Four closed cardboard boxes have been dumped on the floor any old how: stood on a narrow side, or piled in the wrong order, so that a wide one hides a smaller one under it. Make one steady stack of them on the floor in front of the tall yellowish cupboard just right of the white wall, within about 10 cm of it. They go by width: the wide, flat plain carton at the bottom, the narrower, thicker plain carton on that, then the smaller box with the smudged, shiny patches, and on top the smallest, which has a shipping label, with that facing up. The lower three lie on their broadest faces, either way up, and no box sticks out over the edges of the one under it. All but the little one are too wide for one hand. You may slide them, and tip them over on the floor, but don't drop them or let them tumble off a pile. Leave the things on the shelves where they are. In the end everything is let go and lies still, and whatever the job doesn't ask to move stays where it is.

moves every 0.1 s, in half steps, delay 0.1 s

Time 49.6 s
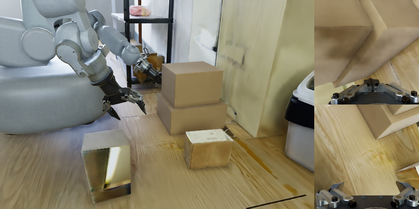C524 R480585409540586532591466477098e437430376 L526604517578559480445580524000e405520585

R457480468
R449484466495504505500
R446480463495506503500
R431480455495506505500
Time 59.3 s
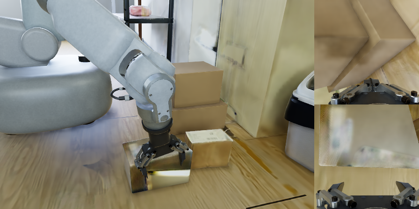C524 R508608368512597522593481533098e430482383 L515601515569567473436574522000e401518593

R479516557508500500500 L443478475489508518500
R477504564508500500500 L444482471490508516500
R480498569506500500500 L445484475490506516500e476500512
R485498550 L463490482493504511500
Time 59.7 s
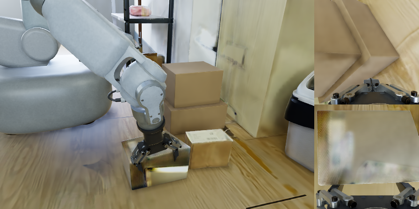C524 R503611379512596526593480530098e427482381 L503598510559573465429567521000e398517597

R486496552504498499500 L470494482493502511500
R482496559507502498500 L461498475492504514500
R483496556506500500500 L464498478493504511500
R483496556506498500500 L466496479493504511500
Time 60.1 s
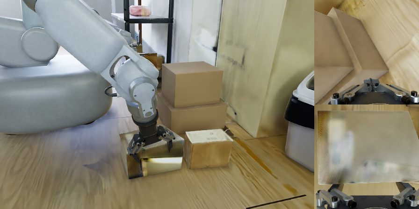C524 R500611390513595530593478529098e423479379 L496597506552576460424562519000e395517598

R482496561506500500500 L457500474492504514500
R481498555 L467498477493504511500
R482498559504500499500 L467498475493504511500
R481496563507502498500 L464496472491504512500
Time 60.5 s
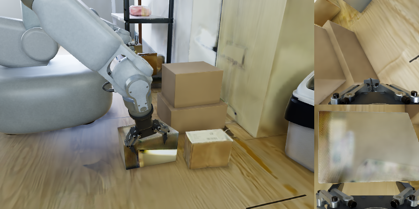C524 R497610400514594532593477528098e421477377 L489597501544578455419556518000e394518598

R480498559506500500500 L472496474492504508500
R481498555504500499500 L472494474492506508500
R479496563506500500500 L467494469491506512500
R478498558506500500500 L474494474492506508500e490508489
